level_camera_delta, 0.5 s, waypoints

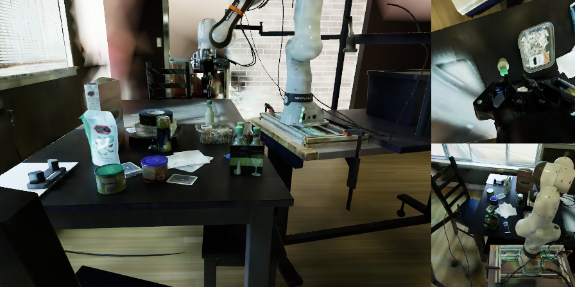R -43 205 1388, -1 100 -1, -19 -2 -98, 44. Camera 402, 0 32 95, 100 0 0

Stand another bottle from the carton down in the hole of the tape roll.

R569470299501501498501
